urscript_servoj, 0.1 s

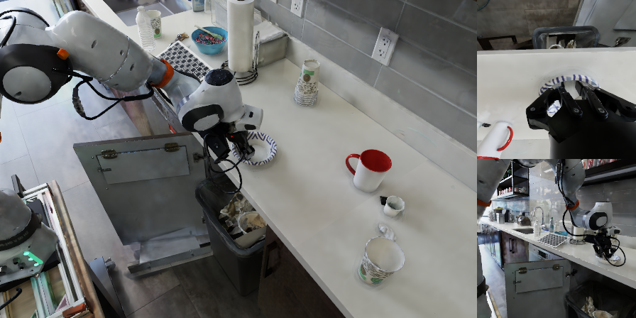R joints -11 28 3 -112 2 155 -10, 677 -91 22, 25 0 -97, 1 100 0, 35. Camera 249 -712 832, 37 56 -74, 84 -54 1
servoj([-0.1877, 0.4898, 0.0507, -1.9532, 0.0335, 2.7010, -0.1717])
rq_move(155)

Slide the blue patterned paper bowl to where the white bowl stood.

servoj([-0.2021, 0.3863, 0.0636, -2.1081, 0.0517, 2.7492, -0.1989])
